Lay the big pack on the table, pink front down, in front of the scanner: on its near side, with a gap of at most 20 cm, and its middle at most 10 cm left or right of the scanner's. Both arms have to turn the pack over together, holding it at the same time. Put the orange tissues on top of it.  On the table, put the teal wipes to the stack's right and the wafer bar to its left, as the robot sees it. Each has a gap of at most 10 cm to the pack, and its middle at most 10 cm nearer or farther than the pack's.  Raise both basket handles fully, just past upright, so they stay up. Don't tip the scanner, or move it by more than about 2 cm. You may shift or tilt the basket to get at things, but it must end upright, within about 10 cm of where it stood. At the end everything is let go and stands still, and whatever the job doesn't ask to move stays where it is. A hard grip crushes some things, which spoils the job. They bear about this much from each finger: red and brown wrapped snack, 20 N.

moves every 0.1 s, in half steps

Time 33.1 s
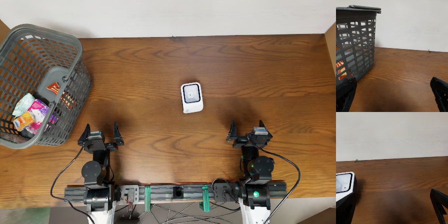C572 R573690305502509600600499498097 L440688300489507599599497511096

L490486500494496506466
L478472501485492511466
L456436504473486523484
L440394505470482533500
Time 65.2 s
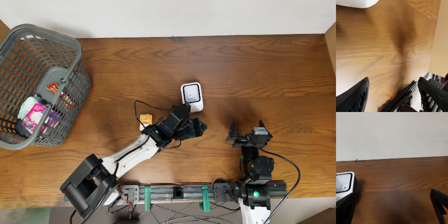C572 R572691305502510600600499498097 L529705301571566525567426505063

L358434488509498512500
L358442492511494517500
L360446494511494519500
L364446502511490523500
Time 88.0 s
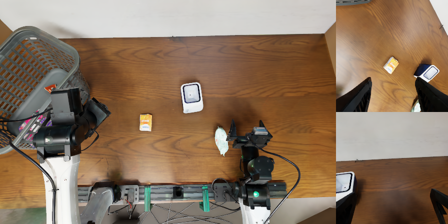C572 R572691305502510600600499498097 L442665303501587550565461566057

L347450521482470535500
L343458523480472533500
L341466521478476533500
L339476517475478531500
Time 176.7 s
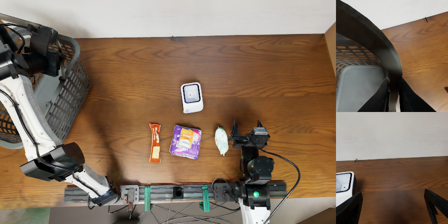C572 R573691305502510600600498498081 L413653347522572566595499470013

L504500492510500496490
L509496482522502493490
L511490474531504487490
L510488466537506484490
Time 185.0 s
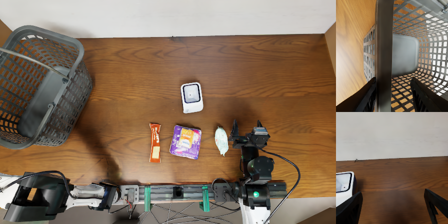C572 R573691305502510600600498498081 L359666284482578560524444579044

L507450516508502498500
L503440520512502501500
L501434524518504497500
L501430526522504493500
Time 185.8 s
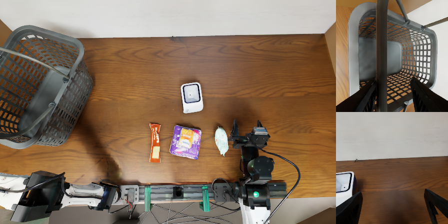C572 R573691305502510600600498498081 L361646288478571567524437574044

L517436561524496495500
L515434561524494497500
L519436563524492497500
L523436565524490499500
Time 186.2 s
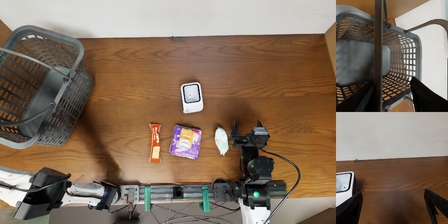C572 R573691305502510600600498498081 L363637299475563574522429567044

L527440565524490499500
L531446561522488499500
L529466557516486495500
L524478553514484493500
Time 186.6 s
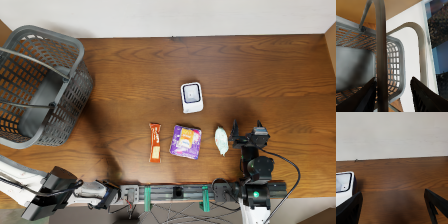C572 R573691305502510600600498498081 L368628311470552580523423559044

L516488541510486492500
L511492531508488492500
L502494508504490494500
L496496494502492496500
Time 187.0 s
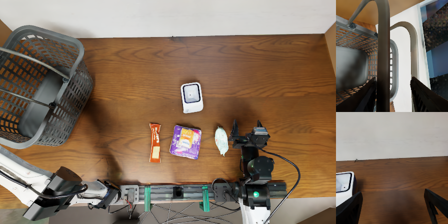C572 R573691305502510600600498498081 L370627316468550581519420557044

L491494478502494498500
L487492467
L486490459
L484492455504498500500
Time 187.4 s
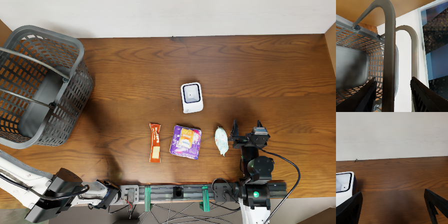C572 R573691305502510600600498498081 L369626313466549580516419557044

L488490463
L493490470
L497494484
L496498490
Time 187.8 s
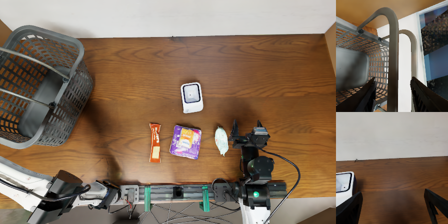C572 R573691305502510600600498498081 L367625309465548581516418555044

L498500492
L498500492
L496500492
L496500492
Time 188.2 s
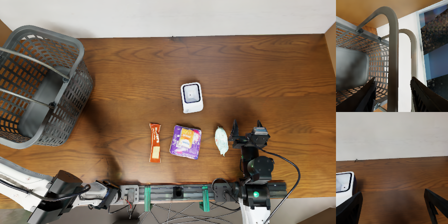C572 R573691305502510600600498498081 L367625308466548581516418555044

L496500494
L498498498
hold
hold
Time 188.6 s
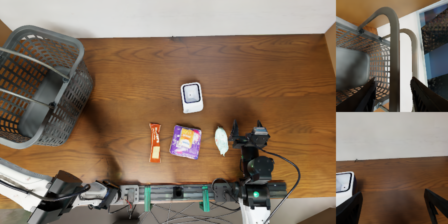C572 R573691305502510600600498498081 L367625308466548581517418555044

hold
hold
L500496506
L503494514
L509492526500496500500
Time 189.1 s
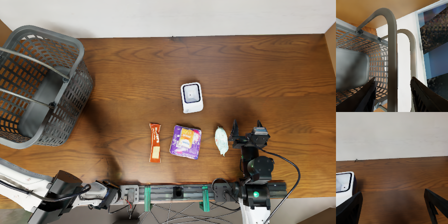C572 R573691305502510600600498498081 L367624308466547581518418555044

L510494539498494498500
L514496551498494496500
L510496552498494496500
L506504554498492494500
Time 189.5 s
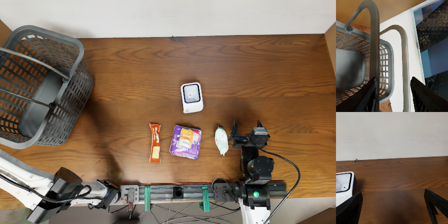C572 R573691305502510600600498498081 L371621315466546582520418554044

L506508554498492494500
L505512556498492494500
L505512556498492494500
L502510552498492496500
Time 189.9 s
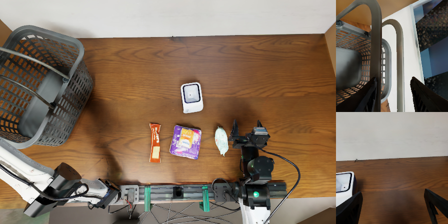C572 R573691305502510600600498498081 L374621322466547581519419555044

L502510548500492496500
L500510542500492496500
L500510538500494496500
L497510530500494496500
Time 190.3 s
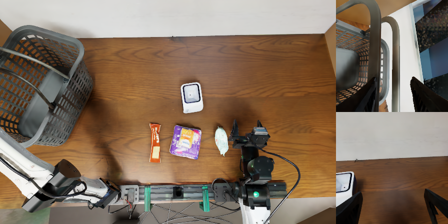C572 R573691305502510600600498498081 L375621326465547581518419556044

L497512524
L493512514
L492512504
L486510491
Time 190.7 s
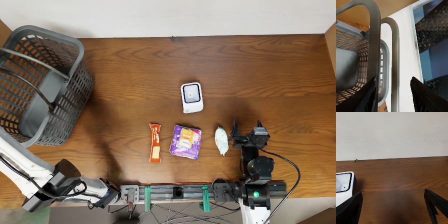C572 R573691305502510600600498498081 L374621326464547580517419555044

L487508479
L480504457
L479502441
L481494431
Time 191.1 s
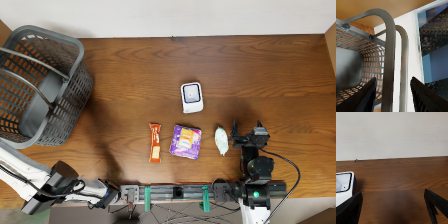C572 R573691305502510600600498498081 L369623318464549579513419557044

L489484431502504504500
L498478446504506506500
L504476458504508506500
L509480478504508506500
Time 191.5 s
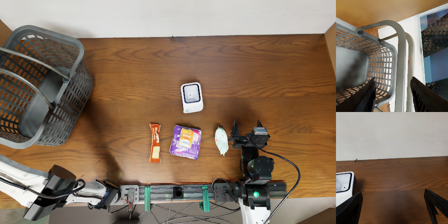C572 R573691305502510600600498498081 L366622309464549579513419557044

L510482492504506506500
L510488500502504504500
L508490500
L508490500
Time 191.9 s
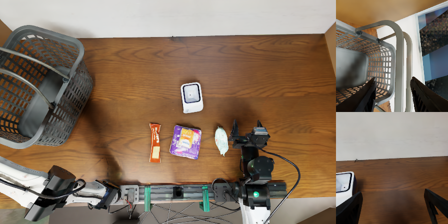C572 R573691305502510600600498498081 L367621308465549580515418556044

L506492500
L506492500
L506492500
L506492500
L504494500
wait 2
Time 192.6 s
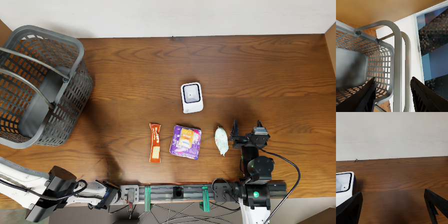C572 R573691305502510600600498498081 L367620308464548580516418556044

hold
hold
hold
hold
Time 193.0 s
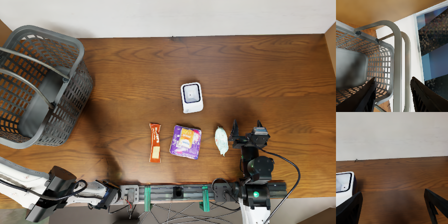C572 R573691305502510600600498498081 L367620308464548580516418556044

hold
hold
hold
hold
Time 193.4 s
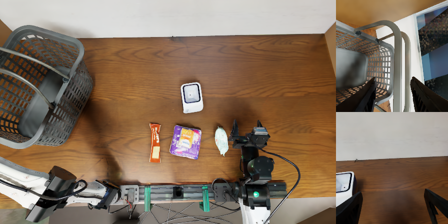C572 R573691305502510600600498498081 L367620308464548580516418556044

hold
hold
hold
hold
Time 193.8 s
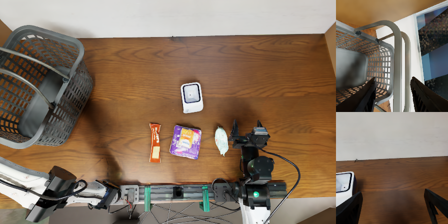C572 R573691305502510600600498498081 L367620308464548580516418556044

done
